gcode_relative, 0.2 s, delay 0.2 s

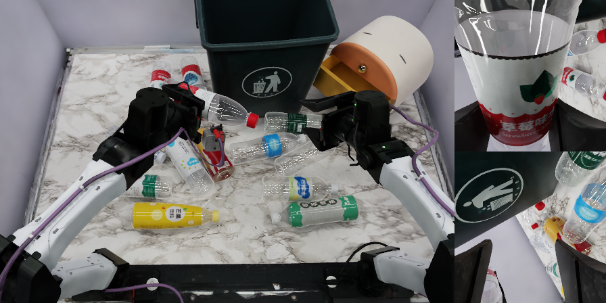R 352 -167 207, 79 33 -52, -49 -17 -85, 71. L 356 125 282, 77 -52 -38, -36 14 -92, 52. Camera -168 36 974, 48 0 -87, -1 -100 0

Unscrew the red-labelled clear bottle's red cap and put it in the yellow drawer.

T1 G91 G1 X-24.9 Y8.1 Z20.1 A6.8 B-5.6 C10.1 S69.9
T2 G91 G1 X0.4 Y0.0 Z-0.1 A0.0 B0.0 C0.0 S37.6
